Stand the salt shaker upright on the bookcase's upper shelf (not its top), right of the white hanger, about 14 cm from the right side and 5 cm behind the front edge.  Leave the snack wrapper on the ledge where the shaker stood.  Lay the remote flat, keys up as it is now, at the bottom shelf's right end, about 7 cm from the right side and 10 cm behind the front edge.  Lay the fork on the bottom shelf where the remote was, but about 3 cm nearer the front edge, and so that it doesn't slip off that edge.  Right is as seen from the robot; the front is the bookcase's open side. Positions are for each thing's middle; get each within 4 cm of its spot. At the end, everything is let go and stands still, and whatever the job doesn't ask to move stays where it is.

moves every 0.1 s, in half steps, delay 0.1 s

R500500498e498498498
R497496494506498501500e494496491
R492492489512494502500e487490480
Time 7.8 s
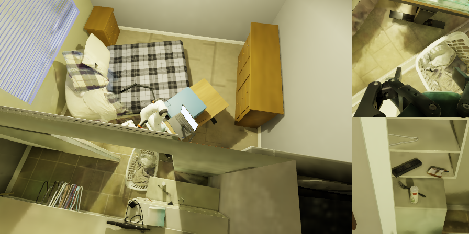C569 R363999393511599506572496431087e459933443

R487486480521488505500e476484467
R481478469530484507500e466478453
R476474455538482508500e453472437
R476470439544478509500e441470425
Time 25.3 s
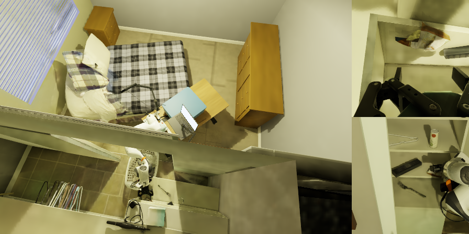C569 R427972207505556417600500506087e384974365

R507514479508492501500
R508498485506494499500
R508494489504494499500
R508494489504494501500
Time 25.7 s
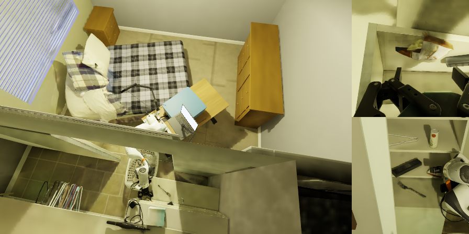C569 R427975206506558418600500507087e385976363

R508494489504494501500
R509494490
R505496493
R501496496
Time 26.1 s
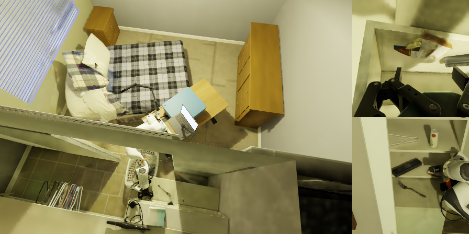C569 R428974205507559419600500509087e386976362

hold
hold
hold
hold
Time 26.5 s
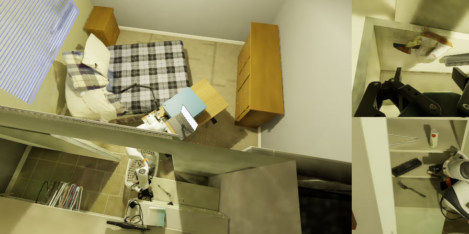C569 R428974204507559420600500509087e387976362

R501502504
R501502504
R501502504
R501502504
R501502504
R501502504
R501502504
R501502504
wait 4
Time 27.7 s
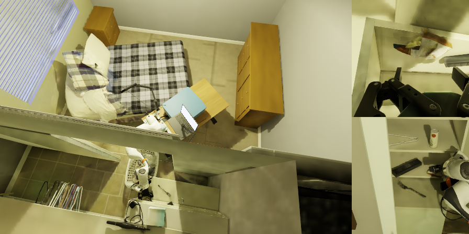C569 R428974205507559420600501509087e387976362

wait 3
R502514488
R504528475
R504540463
R506550452
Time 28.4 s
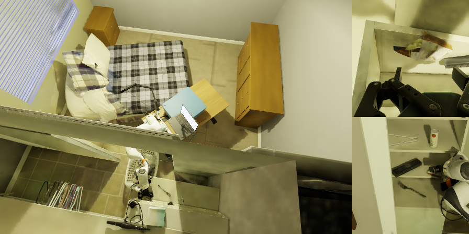C569 R428976204508560420600500510087e387977361

R505546444
R504540440494502501500
R502522449492500501500
R499508460492500503500
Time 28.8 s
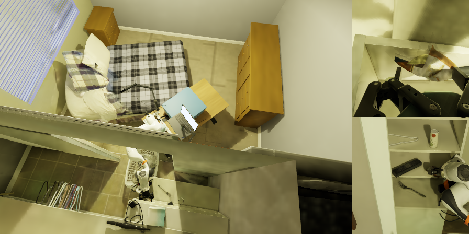C569 R429984201508561422600498509087e389981359

R497496470492500503500
R496490474493500505500
R516490477493500505500
R539490477493500505500
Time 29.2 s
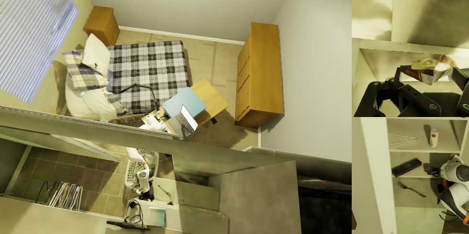C569 R430985199509561421600497509087e390982357

R560494480495500505500
R570494480495502505500
R566492483496504503500
R560492484496506503500
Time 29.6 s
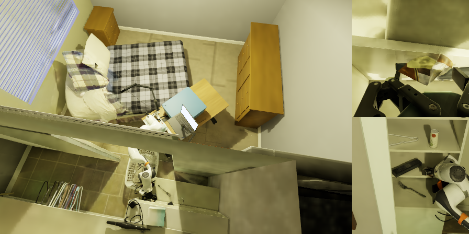C569 R440985197510560421599499512087e394982355

R534490486496506503500
R510490488496508503500
R490472502497508505500
R480456515497508505500
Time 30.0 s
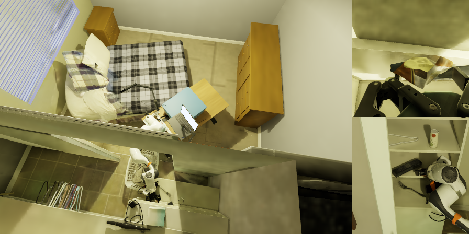C569 R446985197511560421599498513087e397982353

R468444538497494505500
R457440562499478504500
R452456575501460504500
R446474578501450504500
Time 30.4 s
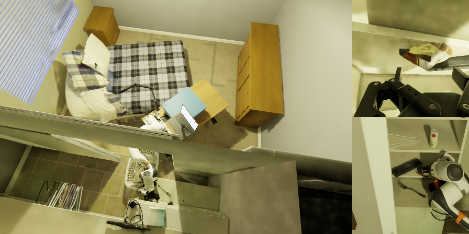C569 R443978200515558420598499517087e393981356

R460492565501452504500
R476502553500458502500
R500510535500470500500
R514510522502480500500
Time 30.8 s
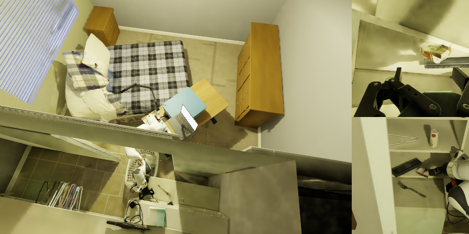C569 R434974208529558424593500536087e383982362

R517508515502488500500
R514504512502492500500
R510502511
R508502509
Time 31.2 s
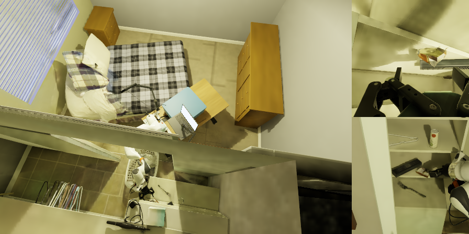C569 R435975210533558426591500541087e382984362

R503502508
R501502506
hold
hold
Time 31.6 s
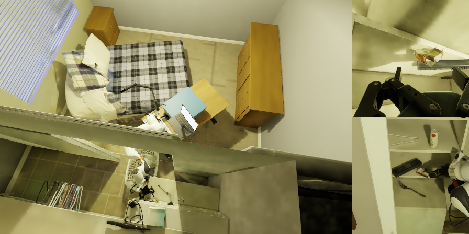C569 R436975211535559427590500543087e382985362

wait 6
R510500509500498500500
R517500519
R515500520
R511500514
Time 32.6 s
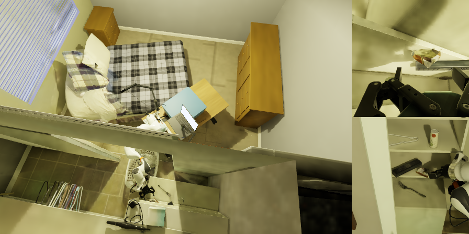C569 R437976212535559427590500544087e381985363

R509516494
R514534475
R518546463
R523550454
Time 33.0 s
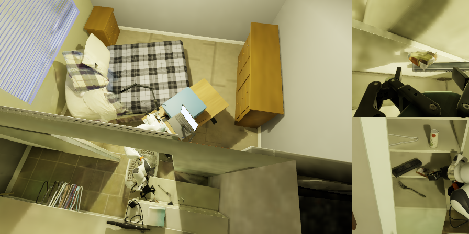C569 R439978213536560428589500545087e380985363

R520542450
R513524453496504499500
R509514454494504499500
R505508455492504501500
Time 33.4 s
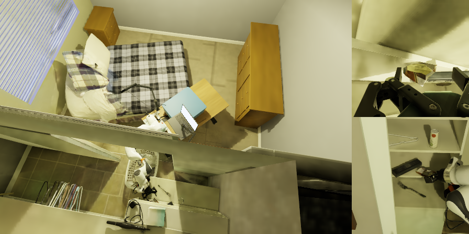C569 R442985210538561430589498546087e383988360

R503506455492504501500
R503506457492504503500
R503504457492504501500
R505504457492504501500
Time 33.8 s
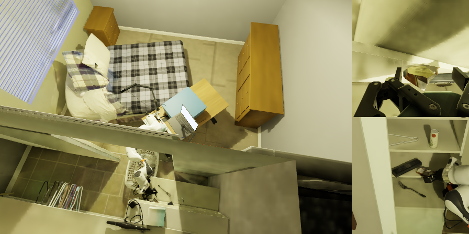C569 R443987208538561430589498546087e384989359

R503504459492504501500
R502504461492504503500
R502504461492504503500e526492484
R500502465492504503500
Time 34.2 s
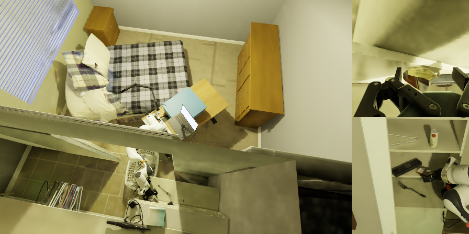C569 R444988206538561430589498546087e386990358

R499498470494504503500
R498494474494504503500
R498490476494504503500
R498490478494504503469
